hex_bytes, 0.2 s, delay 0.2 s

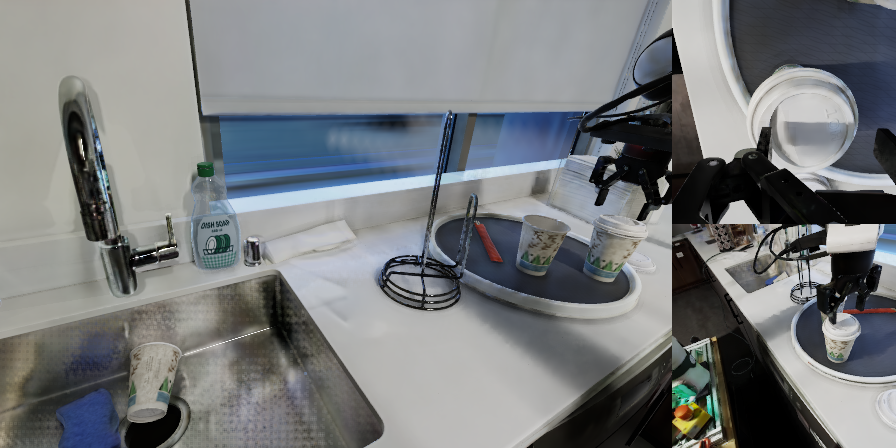R 598 225 623, 0 100 2, -40 -2 92, 72. Camera 392, 2 41 91, 100 -5 0

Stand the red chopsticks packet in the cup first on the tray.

89F9198388098116CF7AF
